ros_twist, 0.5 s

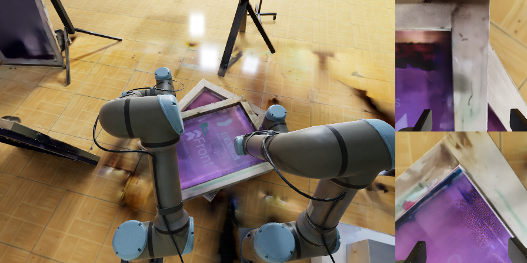R 454 -285 158, -2 0 -100, -96 27 2, 87. L 675 175 148, -1 0 -100, 94 35 -1, 87. Camera -110 -8 1224, 53 3 -85, 2 -100 -2

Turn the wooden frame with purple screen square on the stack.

right_twist: {linear: {x: -0.094, y: 0.008, z: -0.007}, angular: {x: 0.01, y: -0.02, z: 0.71}}
right_gripper: {position: 0.088}
left_twist: {linear: {x: 0.000, y: 0.000, z: 0.000}, angular: {x: 0.00, y: 0.00, z: 0.00}}
left_gripper: {position: 0.088}
